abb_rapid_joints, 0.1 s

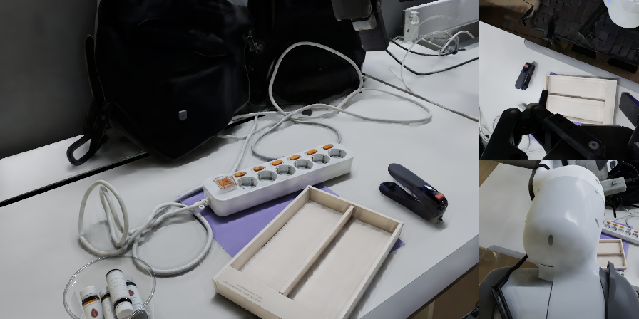R joints 2 -40 8 -144 -13 92 -10, 286 -25 411, -18 -35 -92, -34 90 -28, 88. Camera 20 359 544, 67 -50 -55, -60 -80 0
MoveAbsJ [1.5,-39.9,7.6,-144.3,-13.2,91.6,-9.5], vmax, fine, tool0;
g_MoveTo 88.0;

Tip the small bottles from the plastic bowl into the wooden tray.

MoveAbsJ [0.9,-37.8,9.2,-144.0,-15.9,93.5,-4.4], vmax, fine, tool0;
